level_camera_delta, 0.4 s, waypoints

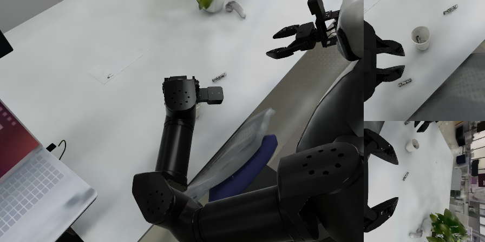R 319 720 783, -73 60 32, 42 2 91, 92. L -2 848 535, 2 99 17, 6 17 -98, 27. Camera 936, 0 85 53, 100 0 0

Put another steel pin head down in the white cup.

L460526426501471451501
